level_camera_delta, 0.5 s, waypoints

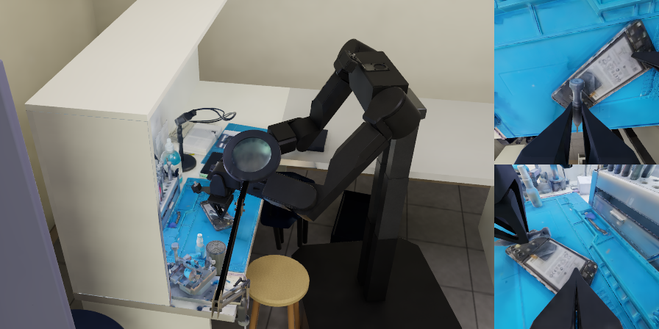R -128 1219 1552, -46 54 -71, -84 0 55, 0. L -87 1199 1451, -2 100 0, 32 0 95, 13. Camera 1240, 0 56 83, 100 0 0

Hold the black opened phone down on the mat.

R502507501502500499500 L502520507500502499487
